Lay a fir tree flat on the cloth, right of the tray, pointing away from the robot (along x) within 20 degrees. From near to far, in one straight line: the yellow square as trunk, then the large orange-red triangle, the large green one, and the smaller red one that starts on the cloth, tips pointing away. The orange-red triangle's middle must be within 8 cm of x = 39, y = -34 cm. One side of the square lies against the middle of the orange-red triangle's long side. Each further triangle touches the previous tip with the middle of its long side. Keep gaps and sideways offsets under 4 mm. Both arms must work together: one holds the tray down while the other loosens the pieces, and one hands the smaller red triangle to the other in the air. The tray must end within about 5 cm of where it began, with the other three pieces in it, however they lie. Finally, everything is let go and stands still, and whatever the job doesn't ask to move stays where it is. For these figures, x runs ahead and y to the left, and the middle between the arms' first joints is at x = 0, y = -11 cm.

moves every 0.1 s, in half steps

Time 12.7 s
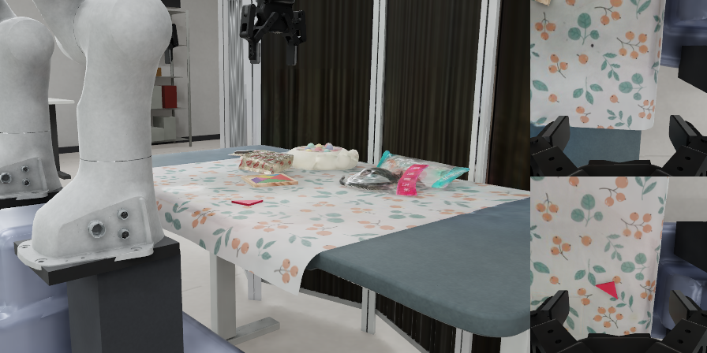C511 R509498507498600499423498436085e419410433 L431495606501600499423500436085e339410531

R499508514500494500500 L511510498497500498500
R501516528500486500500 L523518500495498494500
R502534557500474500500 L546538499490498487500
R503542572500464500500 L558550499486496482500
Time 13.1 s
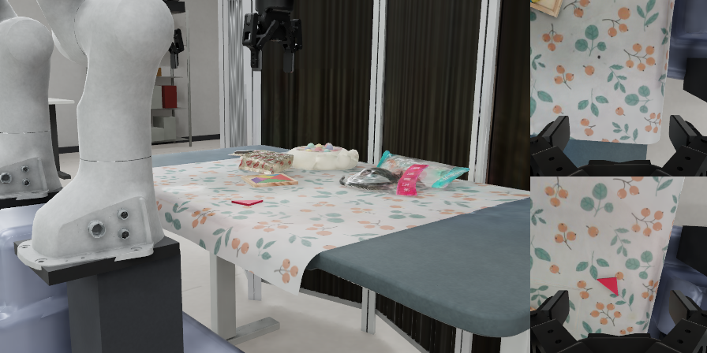C511 R509502514499600499434498425085e425408437 L437500605507600494424502435085e342408535

R503556598500446497500 L578568496479494474500
R505566612500432497500 L591576496474494468500
R506572618498426499500 L596582495469494464494
R510572616498424499500 L596582495467492465494
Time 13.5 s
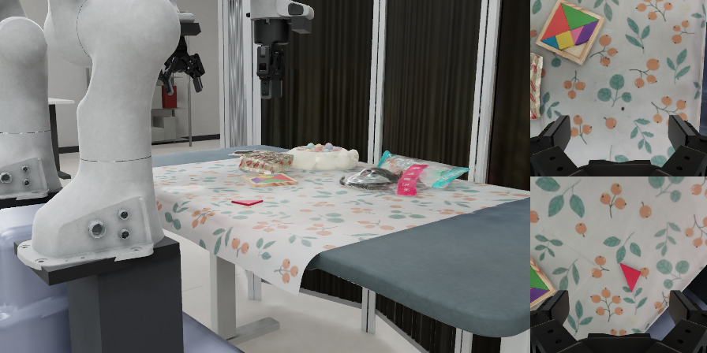C511 R509517538501600498481498402085e442403453 L455516604530592476429505430081e356404551

R510568613497422498500 L596578495465492463493
R507572613497418498500 L599576495466492462500
R507576613496418499500 L598578497466494462500
R510576613496420499500 L598580494465494463500
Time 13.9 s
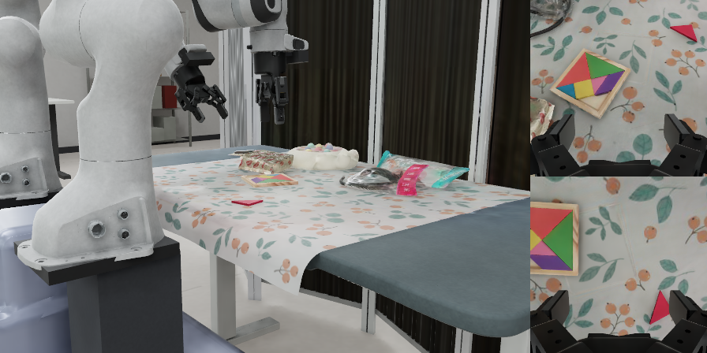C511 R509533561504600497543495410085e457407476 L474533602554572457434504425077e382406566

R509578610494424498500 L598582497465494463500
R507580610496428499500 L594582496468494466500
R507584600496436499500 L587578491472496471500
R509586594496442499500 L583578490474498475500
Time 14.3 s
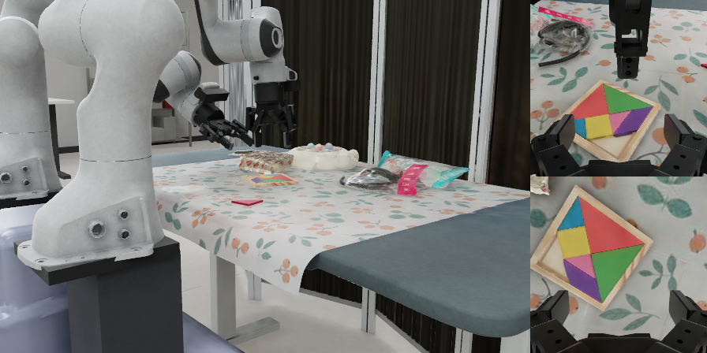C511 R510548581506600496579493439085e468416495 L490548600568549446437501422077e409419577

R506576572497464498500 L567566488484498485500
R504566554498486499500 L551558489493498492500
R505542526 L532532491
R505530514 L522522491
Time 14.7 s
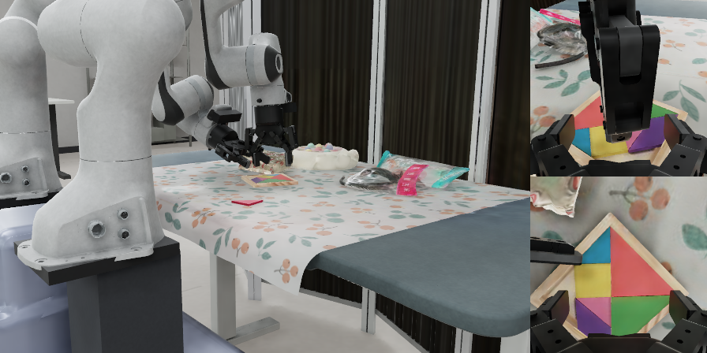C511 R510563593507600496588492454085e474428508 L502560597572539443438500422077e421432583

R502514504 L507514498
R502504501 L503506500
hold
hold
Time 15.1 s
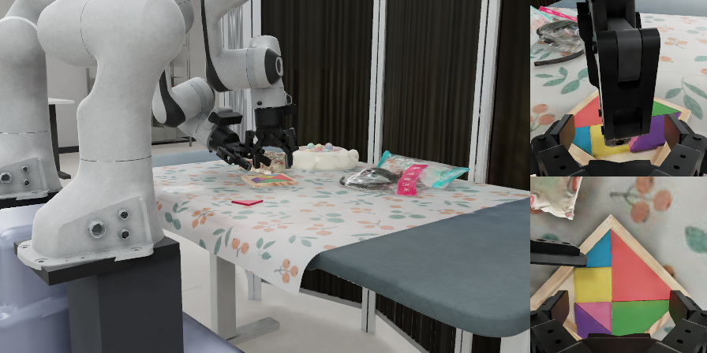C511 R510564593508600496588492454085e474429508 L502561597572539443438500422077e422433583

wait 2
R500502500 L497510500
R498504499 L494518501
R496508499 L494522501
R496512499 L497518500498498499500
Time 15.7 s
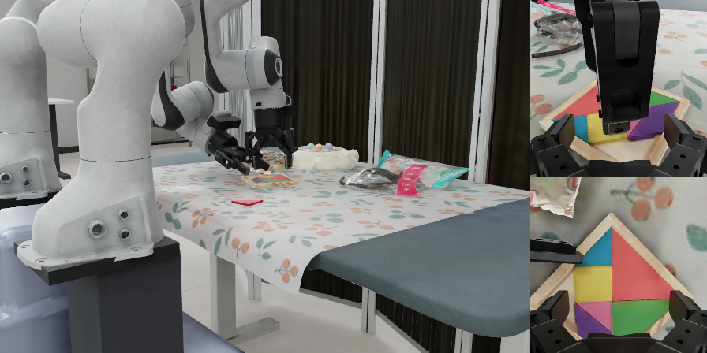C511 R510565593508600496588491454085e474429509 L501564597572540443438499421077e423434584

R496512499 L501510498
R496512499 L501508498
R497508500 L501506498
R499506502 L502506501
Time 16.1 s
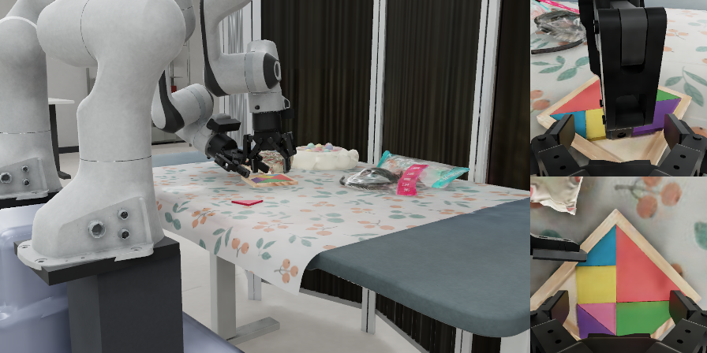C511 R509567592508600496588491454085e474430510 L501566597573539444439499421077e424435585

R500510500 L502506501
R500516500 L502508501
R502518501 L500512500
R502516501 L500516500
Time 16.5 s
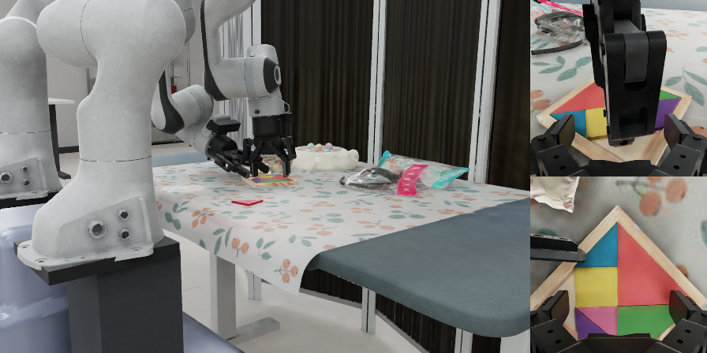C511 R509569592508600496588491454085e475431511 L501566597573538443439499421077e424436585

R506508505 L500522500
R508504506 L500526500
R514500505 L500526500
R514500501 L500526500
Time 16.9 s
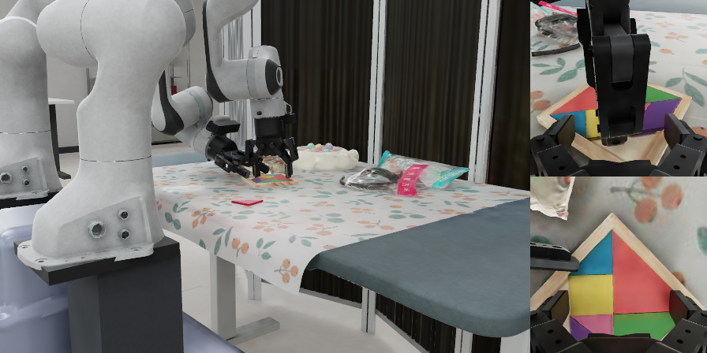C511 R511570593508600496588491454085e475432511 L501566597573537443439499421077e424437586

R512500497 L500526500505498504500
R510502497 L500526500505498504500
R504498498 L498526499505500504500
R504494498 L497526500504500505500
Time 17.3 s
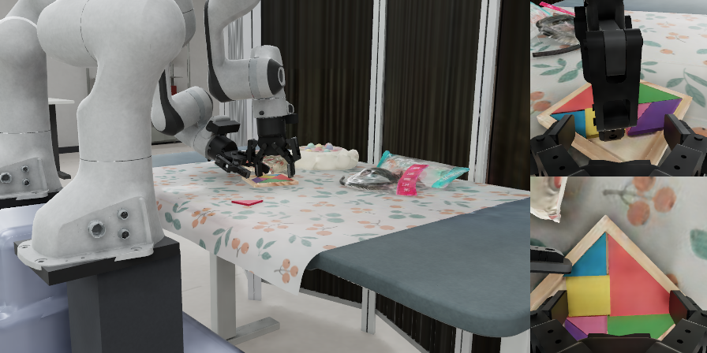C511 R512570593508600496588491454085e476432511 L501566597574537443439500421077e424437586

R507488498499498502500 L497526500504500505500
R507482498499496502500 L497526500504500505500
R508484499500486500500 L497526500504500505500
R508488499500480500500 L497526500504500505500
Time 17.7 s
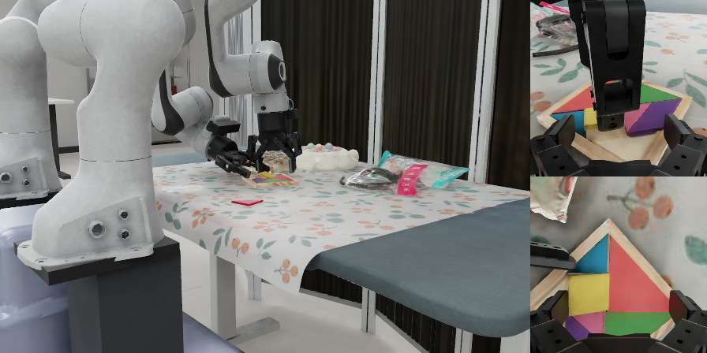C511 R512567593508600496591491459085e475431510 L501566597574537443439500421077e424437586

R505496504500462500500 L497526500504500505500
R504500508502444501500 L497526500504500505500
R501504508502442501500 L497526500504500505500
R498508509499444502500 L497526500504500505500
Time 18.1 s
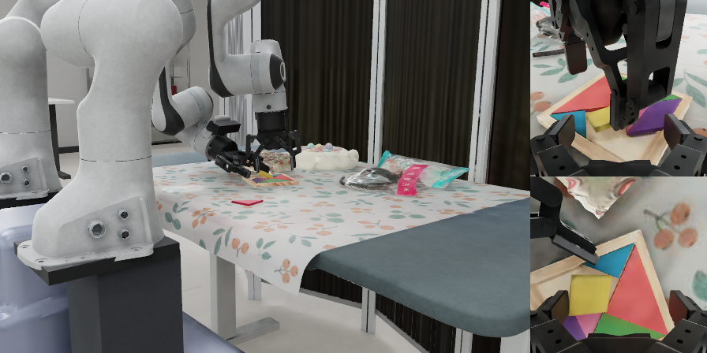C511 R512566595509600500600491499085e478431508 L502566597574537443439500421077e424437586

R498512503499466504500 L497526500504500505500
R499514502500488510500 L496526499504500505500
R473502499499496514471 L494526501504500505500
R446488499499498514471 L494526501504500505500
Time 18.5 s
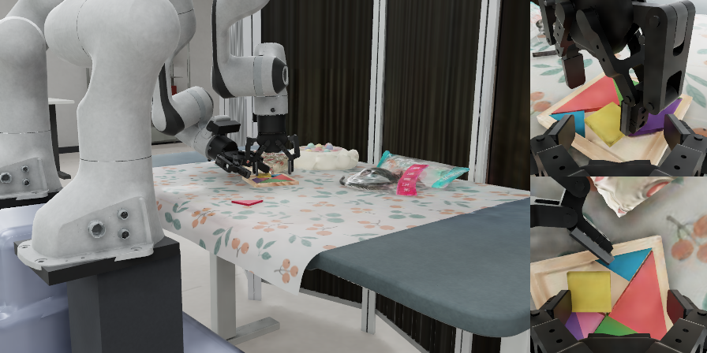C511 R508568596502600500600498509076e481432507 L502566597574537443439500421077e424437586

R454486498500498507475 L496526499504500505500
R486494495500500503484 L496526499505500504500
R507502498502502501494 L494526501505500504500
R504504501 L494526501504500505500
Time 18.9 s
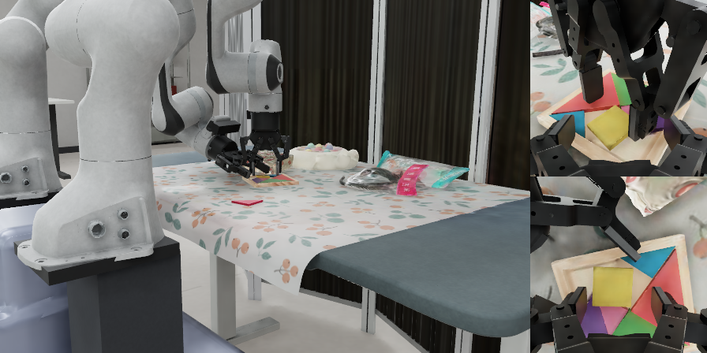C511 R505567595500600500600500509056e481431506 L502566597574537443439500421077e425437586

R498500503 L496526499504500505500
L496526499504500505500
L494526501504500505500
L494526501504500505500
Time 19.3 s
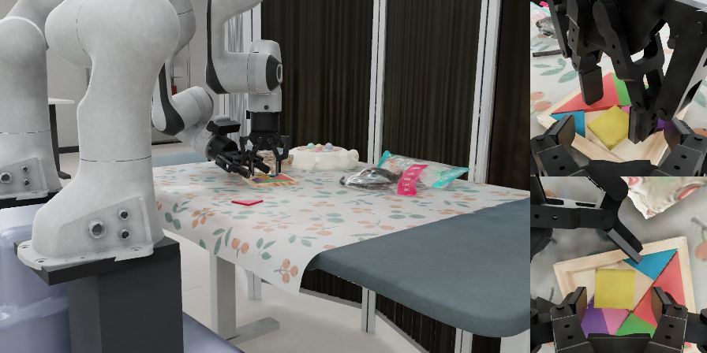C511 R505567595500600500600500510056e481431506 L502566597574537443439500421077e425437586

R497500498500504500493 L496526499504500505500
R494500495500508500493 L496526499504500505500
R494502495500508500500 L494526501504500505500
R495504496500506500500 L494526501504500505500
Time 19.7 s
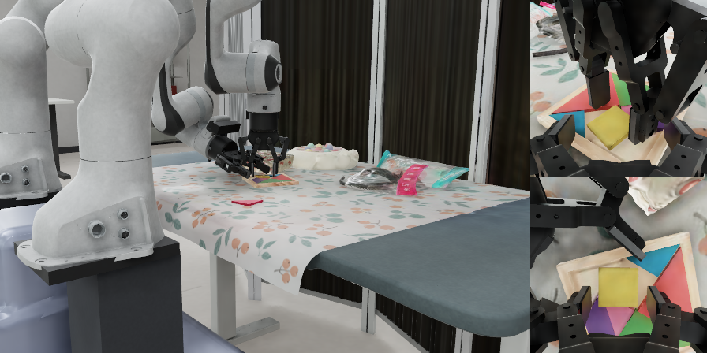C511 R504567595499600500600501506048e480431506 L502566597574537443439500421077e425437586

R498502499500504500490 L496526499504500505500
R500502500500502500490 L496526499504500505500
R499502502501500498482 L494526501504500505500
R500502500501500498490 L494526501504500505500
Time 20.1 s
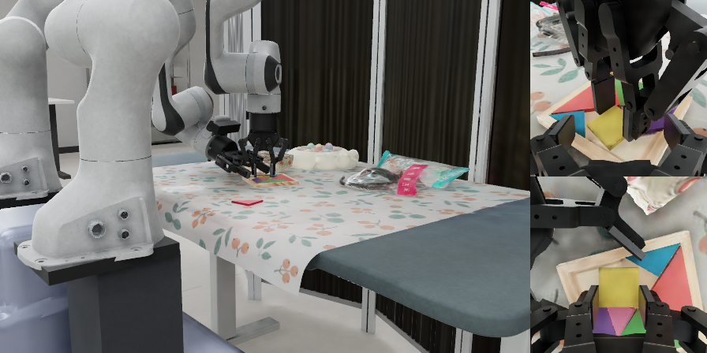C511 R504567595499600500600501504033e480431506 L502566597574537443439500421077e425437586

R500502500498500499486 L496526499504500505500
R500502497498500499489 L496526499504500505500
R500502497500500500489 L494526501504500505500
R500502500500500500489 L494526501504500505500
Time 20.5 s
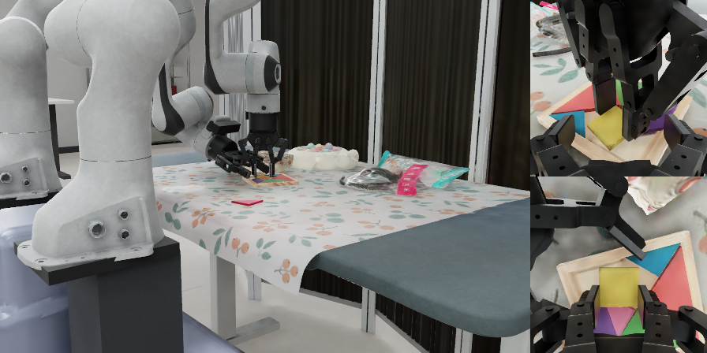C511 R504567594500600500600500504032e480431507 L502566597574537443439500421077e425437586

L494526501504500505500
L496526499504500505500
L496526499504500505500
L494524501504500505500
L494524501505500504500
L496524499505500504500
R501492496 L496524499504500505500
R502482491 L494524501504500505500
R503472472 L494526501504500505500
R503464457 L494524501504500505500
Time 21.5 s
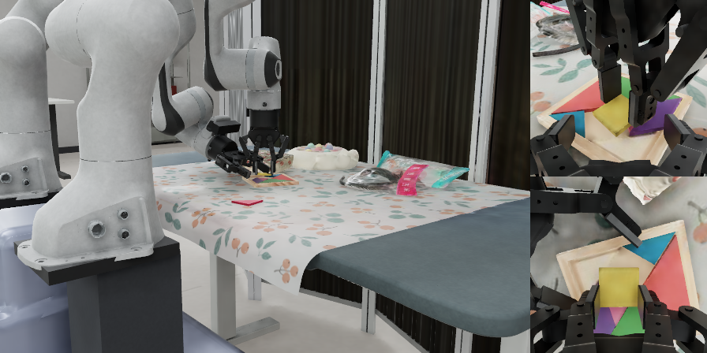C511 R504564591500600499600500504032e479427504 L502566597574537443439500421077e425437586

R505468434500526500490 L494524501504500505500
R506474422500554500490 L494524501504500505500
R506480416498568499490 L494524501504500505500
R504484418497572498490 L494526501504500505500
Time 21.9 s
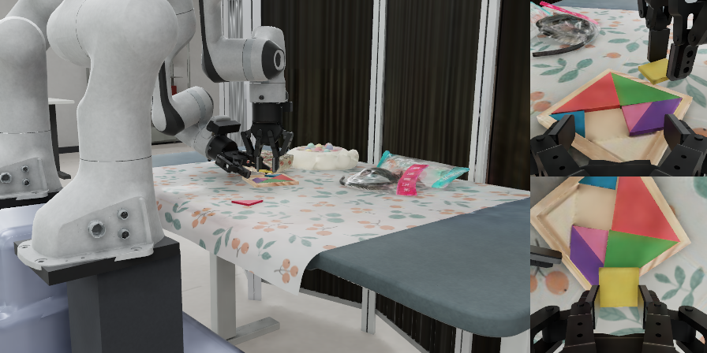C511 R506559574499600497593500463032e474419495 L502566597574537443439500421077e424437586

R506486419496578495490 L494526501504500505500
R507490418498582493490 L494524501505500504500
R506492416498586493490 L494524501505500504500
R507494418498588493490 L494526501504500505500
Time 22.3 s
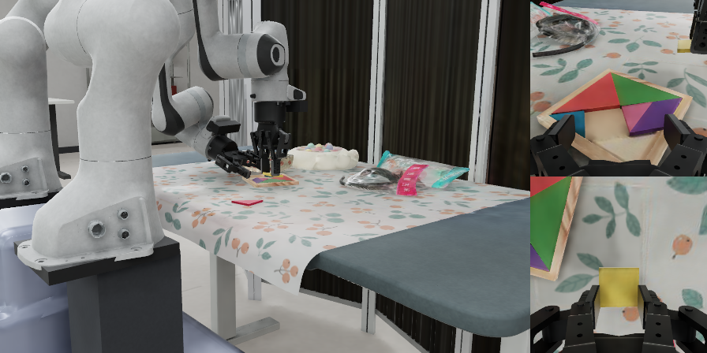C511 R508558558501600494558495419032e469414489 L502566597574537443439500421077e424437586

R508496420498588493490 L494526501504500505500
R506498419499588492490 L494526501504500505500
R506502416499586492490 L494526501504500505500
R507502418497586490490 L494526501504500505500
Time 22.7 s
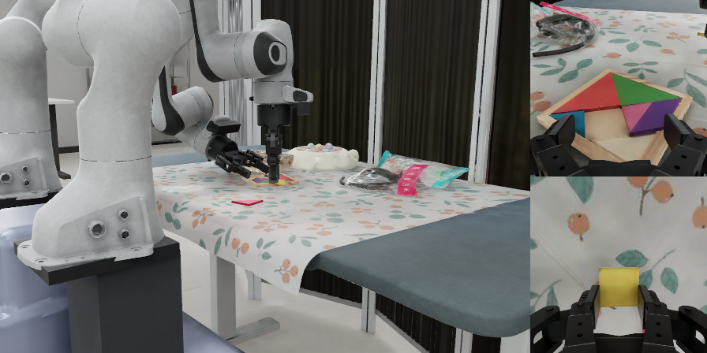C511 R510559538501600491485491402032e465410482 L502566597574537443439500421077e424437586

R509506419497582490490 L494526501504500505500
R510508420498576489490 L494526501504500505500
R506514422498568489490 L494526501504500505500
R507516425499562492490 L494526501504500505500
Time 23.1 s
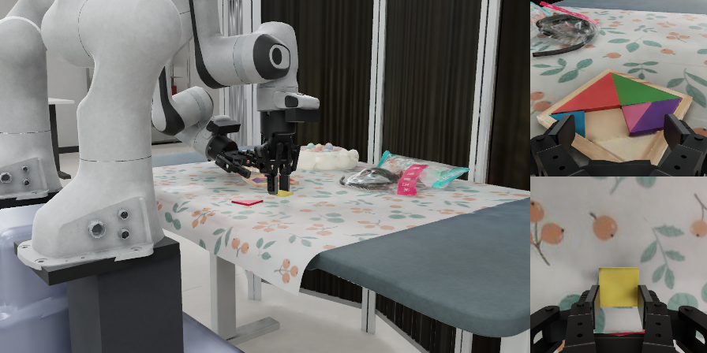C511 R512562520501599488433492426032e465408478 L502566597574537443439500421077e424437586

R507520445499542494490 L494526501504500505500
R506524459501522496490 L494526501504500505500
R503522482501508496490 L494526501504500505500
R500518493 L494526501504500505500
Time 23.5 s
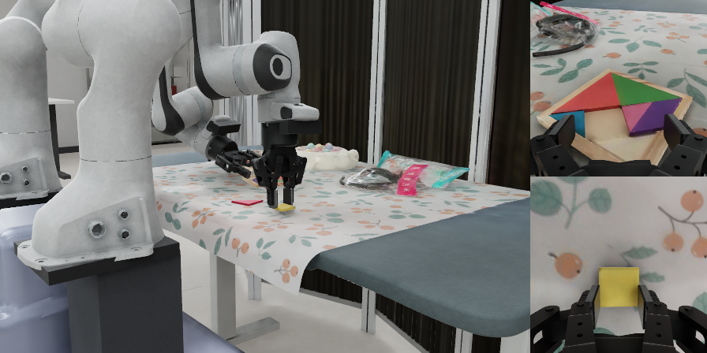C511 R513567513502599487422493437032e468409478 L502566597574537443439500421077e424437586

R503510500 L494526501504500505500
R503506502 L494526501504500505500
R502504504 L494526501504500505500
R502502504 L494526501504500505500
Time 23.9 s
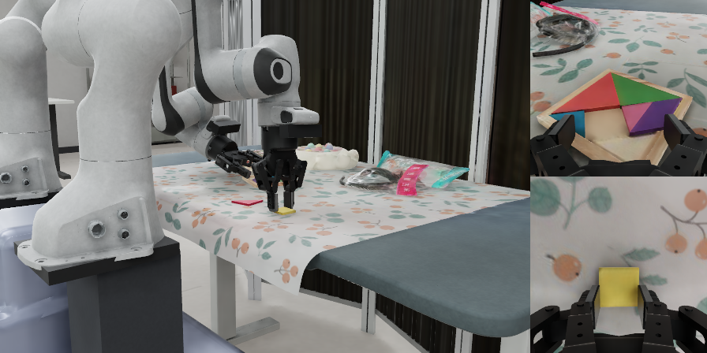C511 R513568513502599487422494437032e469410480 L502566597574537443439500421077e424437586

L494526501504500505500
L494526501504500505500
L494526501504500505500
L494526501504500505500
L494526501504500505500
L494526501504500505500
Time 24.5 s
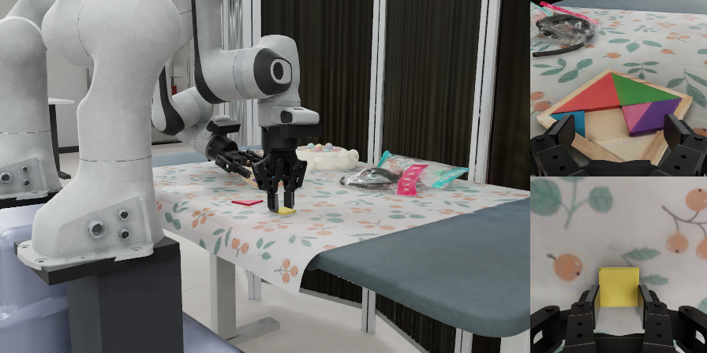C511 R513568513503599487422494437032e469410480 L502566597574537443439500421077e424437586

L494526501504500505500
L494526501504500505500
R500500500500500500514 L494526501504500505500
R500500500500500500511 L494526501504500505500
R500500500500500500514 L494526501504500505500
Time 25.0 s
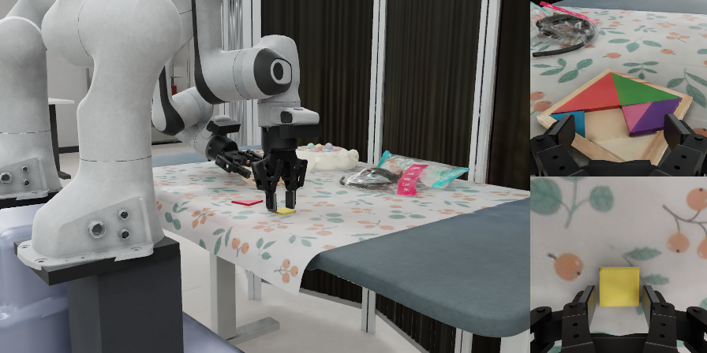C511 R513568513503599487422494437042e469410480 L502566597574537443439500421077e424437586

R500498500500500500505 L494526501504500505500
R500494500 L494526501504500505500
R500488500 L494526501504500505500
R499480504 L494526501504500505500
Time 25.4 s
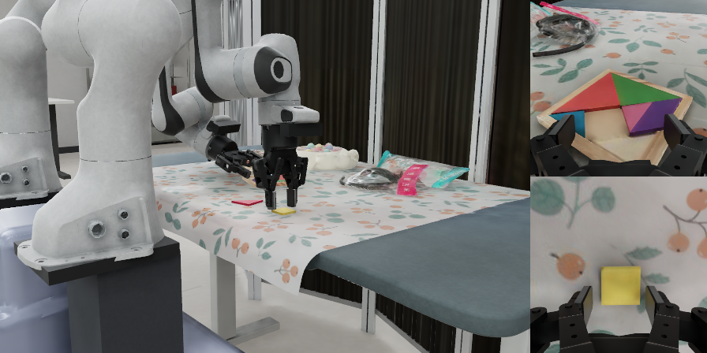C511 R513568513503599488422494437046e468410480 L502566597574537443439500421077e424437586

R499476512 L494526501504500505500
R499474534500486503500 L494526501504500505500
R502476554499472504500 L494526501504500505500
R505478579500452507512 L494526501504500505500
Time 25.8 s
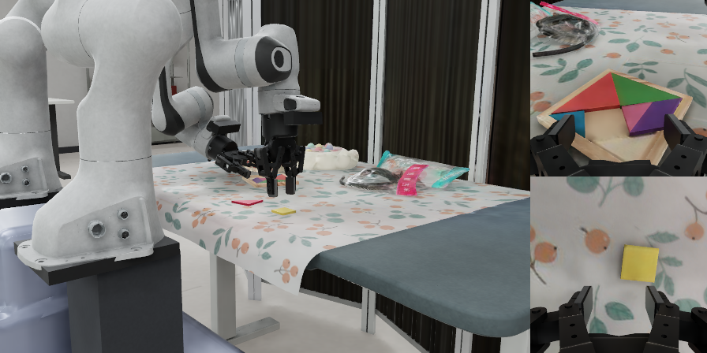C511 R514562522504599488434493425048e466409479 L502566597574537443439500421077e424437586

R507482593500434507512 L494526501504500505500
R508488599501426508519 L494526501504500505500
R509492597500422507510 L494526501504500505500
R509496597500418507519 L494526501504500505500
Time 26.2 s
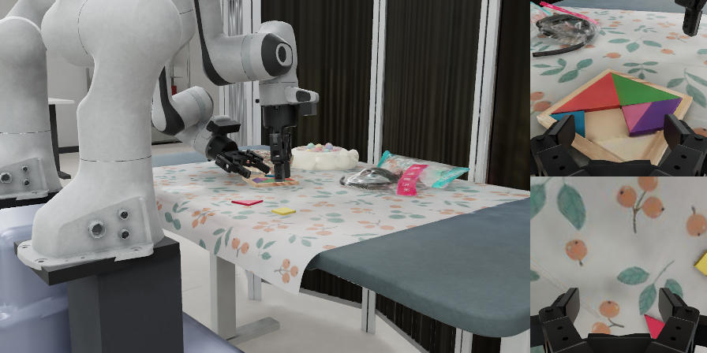C511 R515559543505599491487492401068e468411485 L502566597574537443439500421077e424437586

R511498598500414507511 L494526501504500505500
R509500597498414506516 L494526501504500505500
R512500597498414506507 L494526501504500505500
R511504598496418505506 L494526501504500505500
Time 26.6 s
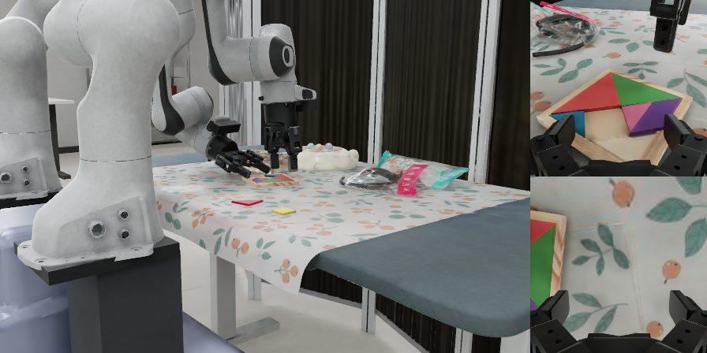C511 R516559565507600494551491415085e473417493 L502566597574537443439500421077e424437586

R511508598496422505500 L494526501504500505500
R511512594498428503500 L494526501504500505500
R511514591498436503500 L494526501504500505500
R508518572499456502500 L494526501504500505500
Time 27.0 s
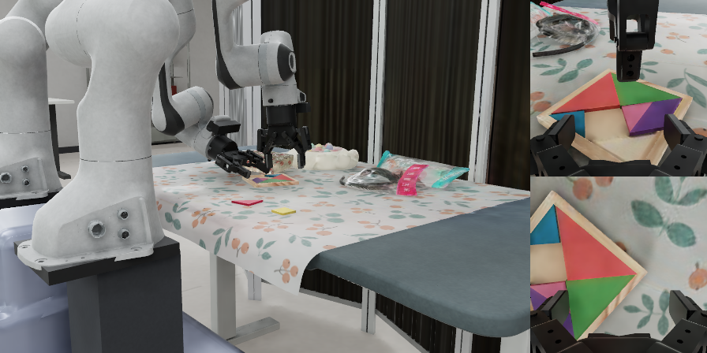C511 R518562584508600496587491451085e479426502 L502566597574537443439500421077e424437586

R506522558499472502500 L494526501504500505500
R504520531499486502500 L494526501504500505500
R502516517 L494526501504500505500
R502506504 L494526501504500505500
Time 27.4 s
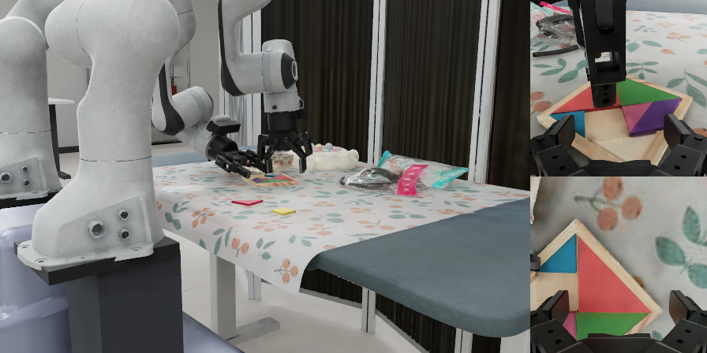C511 R519566591507600496591492459085e482432506 L502566597574537443439500421077e424437586

L494526501504500505500
L494526501504500505500
L494526501504500505500
L494526501504500505500
L494526501504500505500
L494526501504500505500
L494526501504500505500
L494526501504500505500
R500508500 L494526501504500505500
R500518500 L494526501504500505500
R500522503 L494526501504500505500
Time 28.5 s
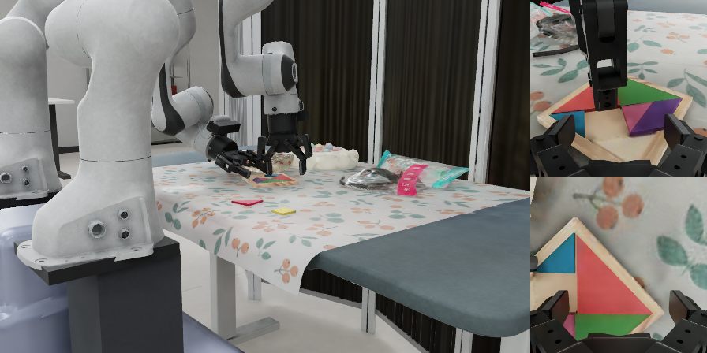C511 R519568590507600496591492459085e483432507 L502566597574537443439500421077e424437586

R502518504 L494526501504500505500
R503508502 L494526501504500505500
R504504498 L494526501504500505500
R506504495 L494526501504500505500
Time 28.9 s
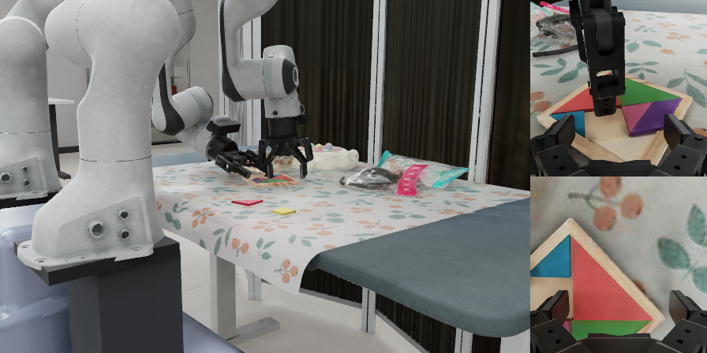C511 R520570590507600496591492459085e483434507 L502566597574537443439500421077e424437586

R508502493 L494526501504500505500
R508502496 L494526501504500505500
R508500496 L494526501504500505500
R508498496 L494526501504500505500
R508496496 L494526501504500505500
R508492496500498500500 L494526501504500505500
